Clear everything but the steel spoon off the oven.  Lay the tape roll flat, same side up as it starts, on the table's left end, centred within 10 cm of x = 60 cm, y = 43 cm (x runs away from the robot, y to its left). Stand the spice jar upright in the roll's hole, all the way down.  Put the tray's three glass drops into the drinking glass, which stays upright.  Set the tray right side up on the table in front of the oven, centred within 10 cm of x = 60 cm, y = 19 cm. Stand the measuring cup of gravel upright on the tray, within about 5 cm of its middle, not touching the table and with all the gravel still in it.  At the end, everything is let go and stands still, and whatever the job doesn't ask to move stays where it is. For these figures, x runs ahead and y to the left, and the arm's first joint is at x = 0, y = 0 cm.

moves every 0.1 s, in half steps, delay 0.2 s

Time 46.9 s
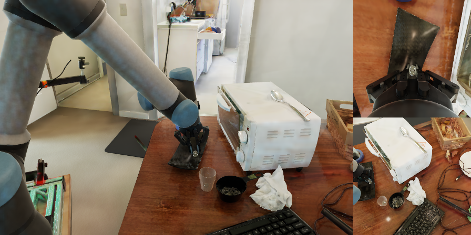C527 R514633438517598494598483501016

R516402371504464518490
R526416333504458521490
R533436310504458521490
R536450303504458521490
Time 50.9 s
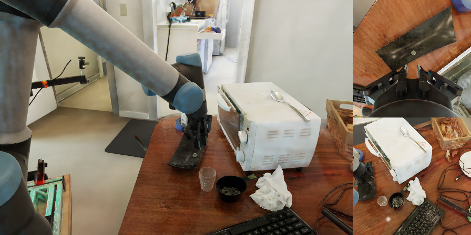C527 R518620427516598490568497573028

R500502513
R501502508
R501500506
R502500504
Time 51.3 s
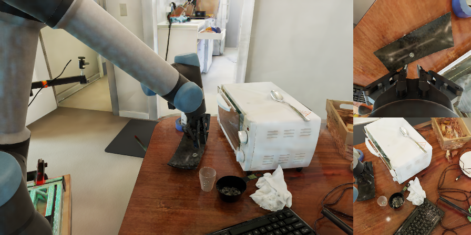C527 R518620429517598489565497576028

R502500504
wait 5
R488516506497502500500
R477530513
R468548518
R463560522494502501500
R471562515
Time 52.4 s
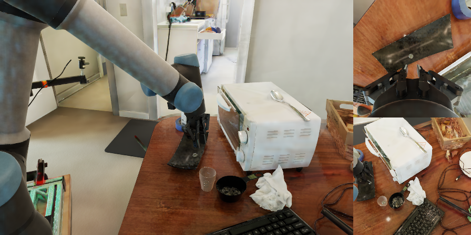C527 R517622431517598489565497576028

R478558508
R486548502
R494540498
R496530495
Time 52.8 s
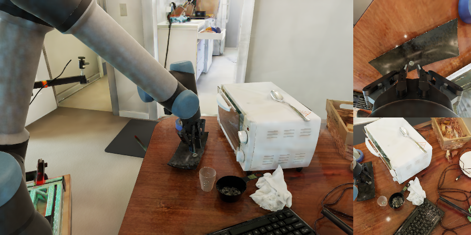C527 R514628433517598487565498576028

R498524496
R499520494
R499516494
R499512494
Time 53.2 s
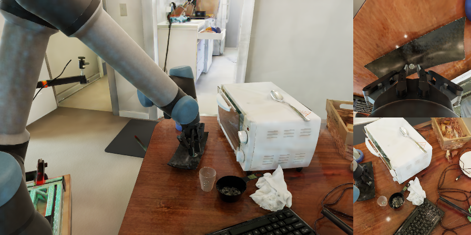C527 R514632433517598487565499576028

R499508494
R499506494
R498506493
R498504496
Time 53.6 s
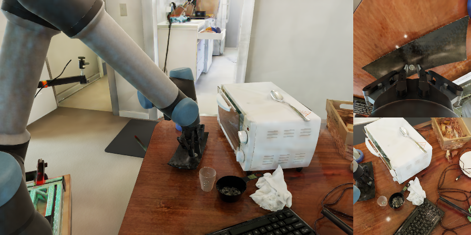C527 R514633433517598487565499576028

R498504496
hold
hold
hold
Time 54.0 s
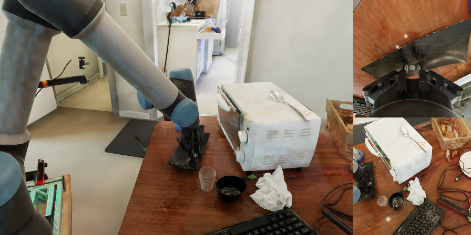C527 R513634433517598487565499576028

hold
hold
R500498500500500500472
R500498500500500500472
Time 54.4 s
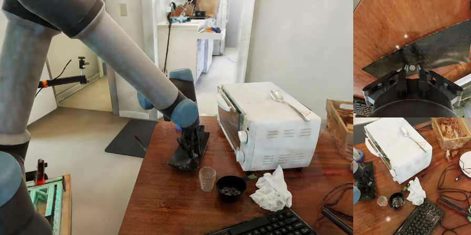C527 R513634433517598487565499576028

R500498500500500500472
hold
R500494500500500500481
R500492500500500500484
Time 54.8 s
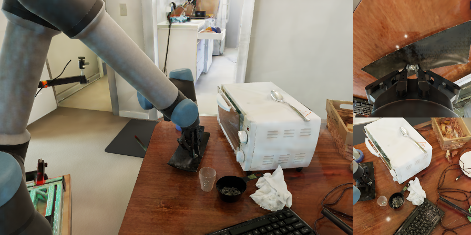C527 R513634432517598487565499576018

R500492500500500500484
R502494501501500498484
R502494501
R503494502
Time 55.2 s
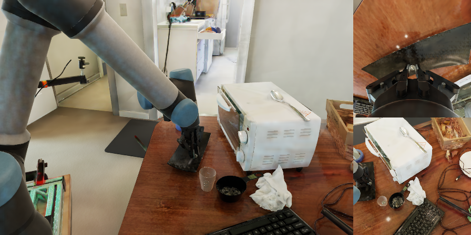C527 R513634432517598486565500576016

R503494502
R502494501
R500496503
hold
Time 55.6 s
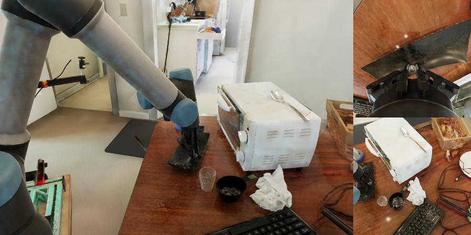C527 R513634432517598487565499576016

hold
hold
R496478499502500504490
R492454497504500505490
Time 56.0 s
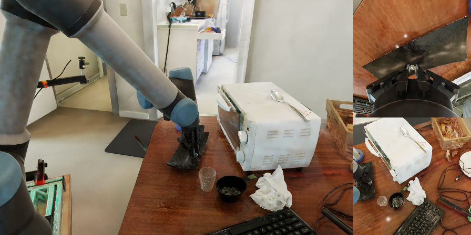C527 R513633432518598487565498576016

R497424465509500512490
R503400431512500517490
R517406384514500521490
R529420345516500522490
R535440327516500522490
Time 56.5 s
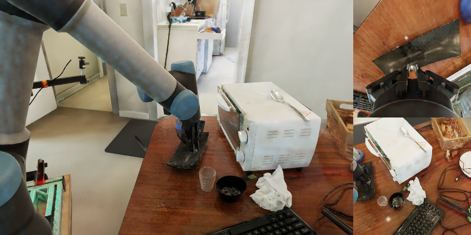C527 R513625429514599490566499576016

R537456319514500521490
R531478342512500517490
R526494366509500512490
R517506402507500508490
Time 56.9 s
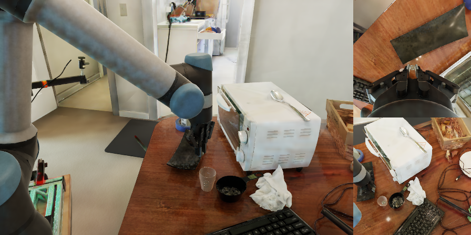C527 R517617410505600496566500575016

R511512430
R507514452
R506514466
R504512478
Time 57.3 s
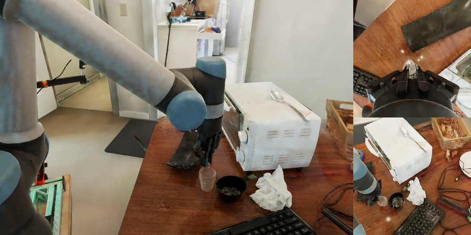C527 R520617397501600499566500575016

R503508487
R501506493
R500506497
R500506497
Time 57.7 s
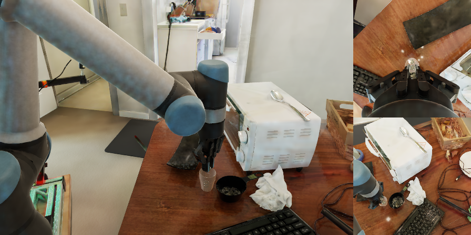C527 R520618394501600500566500575016

R498506499
R498504499
R498504499
hold
hold
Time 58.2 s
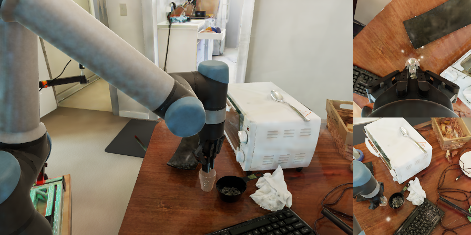C527 R520618393500600500566500575016

hold
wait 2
R500498500500500500514
R500498500500500500511
R509484485504498495511
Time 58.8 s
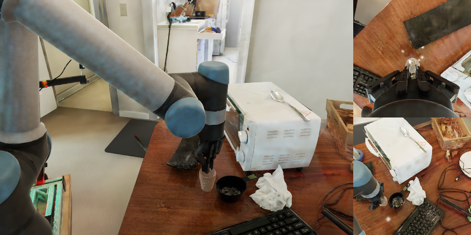C527 R520619393500600500566500575016

R519470469508498493511
R536472437515496487509
R551478408522494482500
R554488400523494480500
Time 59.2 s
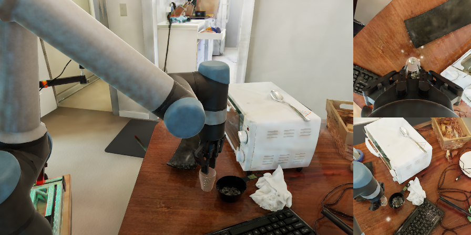C527 R521617392501600501565498576028

R554494400522494482500
R544498417518496483500
R535500436513498487500
R525500454510498490500
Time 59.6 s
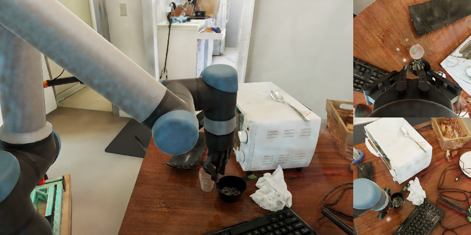C527 R527616381508599510563487576026

R519500466506498492500
R513498477504498495500
R508498486
R503498492
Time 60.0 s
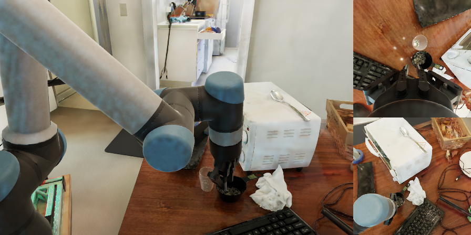C527 R531616374512598515562481576026

R502500497
hold
hold
hold
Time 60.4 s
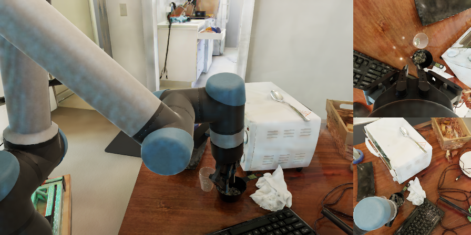C527 R531616373513598516561480577026

hold
R490518513500508500500
R478536526502514501500
R477558533502516501500
R479572537502514501500
R486570532500510500500
R492564524
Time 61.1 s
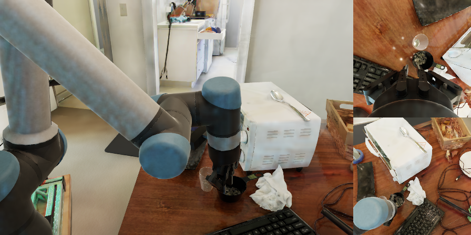C527 R530619375514598516564479574026

R497550518
R499538512
R501530508
R499524507
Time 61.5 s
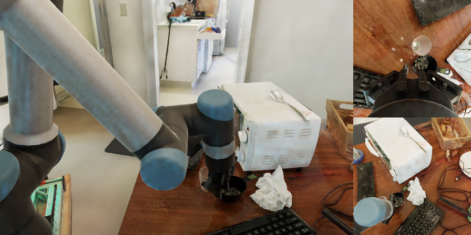C527 R529627378514598515567479572026

R501516506500500500474
R499508504500500500474
R499502504500500500474
R499498504
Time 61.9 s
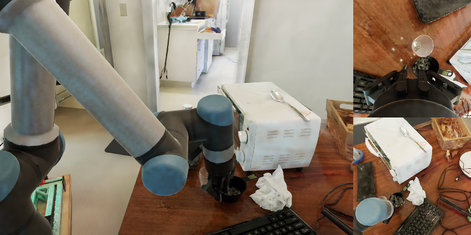C527 R529630378514598515567479571026

R499498504500500500483
R498498503500500500495
R498498503500500500495
R498498503500500500495
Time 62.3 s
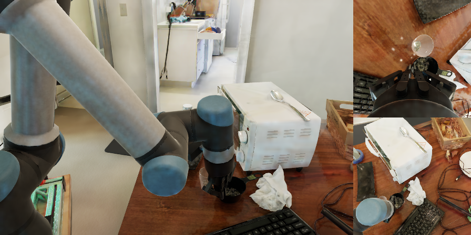C527 R529630378514598515567479571005

R498498503
R499498504
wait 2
R499478502
R500456500
R490414497
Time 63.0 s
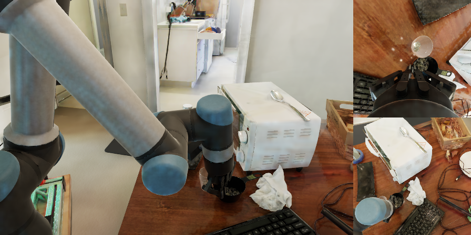C527 R529630379514598515567479571005

R484378495
R456356489500496500495
R431342485
R408340479500494500495
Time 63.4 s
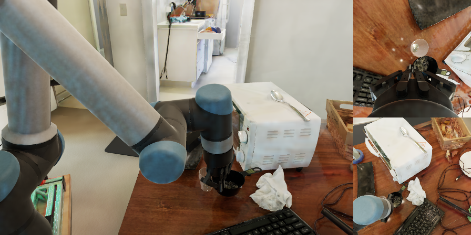C527 R527622379514598515567479571005

R390342476501492498495
R376348480501492498495
R367354488501490498495
R374388532501488498495
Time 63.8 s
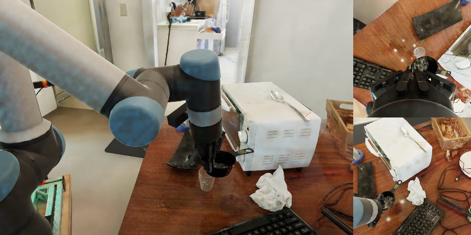C527 R517603377513598516565480573005

R382420571500488500495
R416474612500488500495
R445520642498488499495
R476558656498490499495
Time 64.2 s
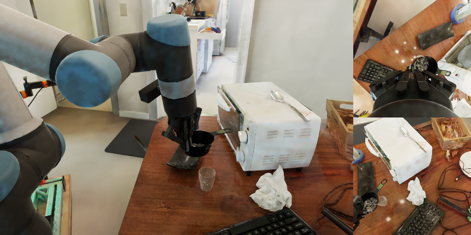C527 R502588380513598517562479576005

R499584661498490499495
R512600664500492500495
R521610666500492500495
R525610661501492498495
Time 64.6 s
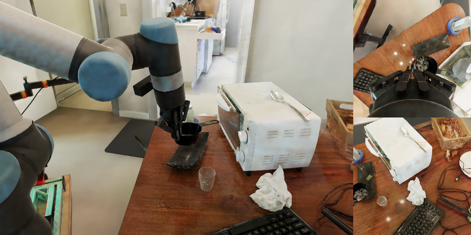C527 R498593398512598517558479579005

R527608655501492498495
R525598628501494498495
R520590604
R516572571
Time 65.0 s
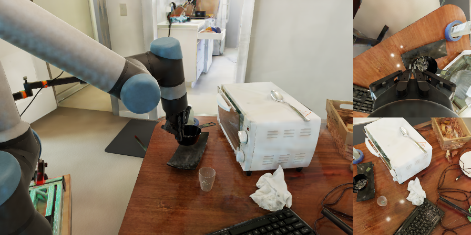C527 R500606417511598517555479581005

R512558547
R509542527
R509532515
R507522508
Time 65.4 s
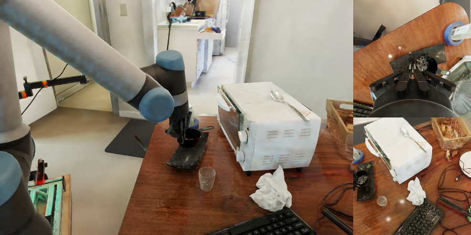C527 R501615427511598518554479581005

R508514503
R506508502
R504506501
R503504500
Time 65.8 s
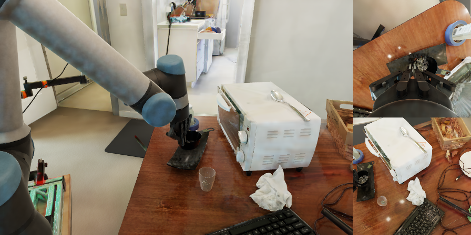C527 R502618428512598518554479581005

R503502500
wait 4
R503516500
R503530500500498500495
R503538500
R501540498
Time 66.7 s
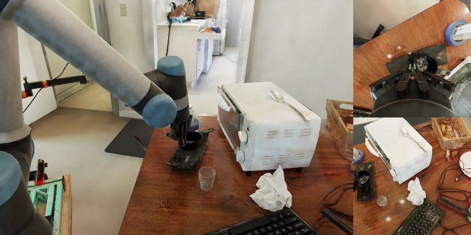C527 R502619429512598518554479581005

R501534498
R500528497
R500522497
R500518497
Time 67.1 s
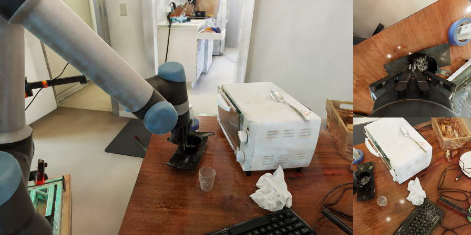C527 R502624429512598518554479582005

R500512497
R500508497
R500504497
hold
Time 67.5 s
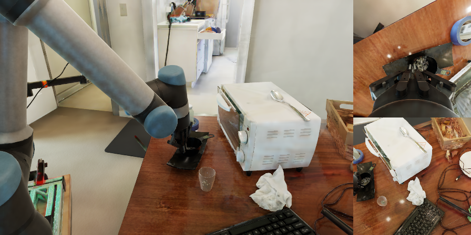C527 R502626428512598518553479582005

hold
R500500500498500499517
R500500500498500499517
R498480496498500499517
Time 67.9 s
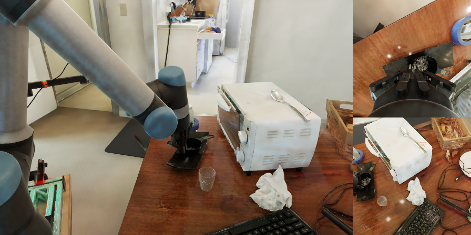C527 R502626428512598518554479582005

R495460494500500500517
R490438490499500502513
R488420486
R477396477491500505500
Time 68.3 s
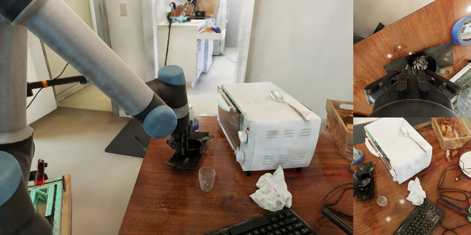C527 R502625428512598517554479582022

R467376467484500511500
R456356459476500514540
R447342451472498516540
R449354455474498518540
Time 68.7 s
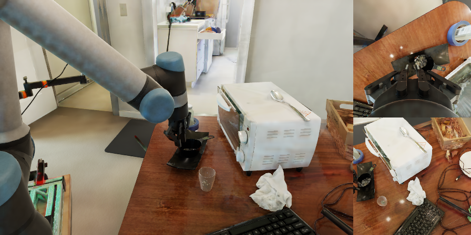C527 R500614425509599514554483582022

R453368459476498514540
R466406471484500511540
R478436483491500505540
R486462492495500504525
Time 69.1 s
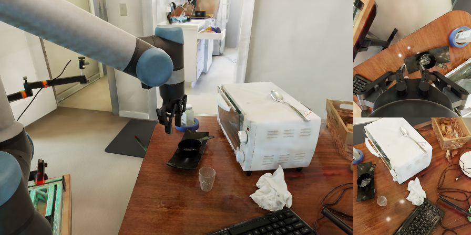C527 R494598419502600503554496584053

R494478498497500500523
R497486500498500499518
R499490502498500499507
R499492502
